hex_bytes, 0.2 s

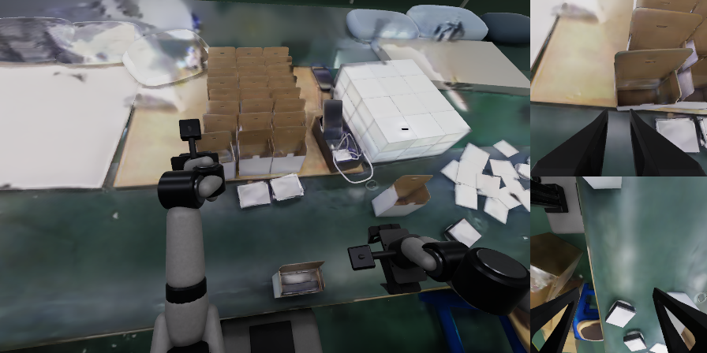R 318 536 90, 1 100 -1, -9 1 100, 89. L -123 519 330, -15 71 69, 98 1 20, 25. Camera 694, 8 87 49, 100 -10 0

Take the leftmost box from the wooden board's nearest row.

8008008008008008000218387F781C81F82F7B7B6D
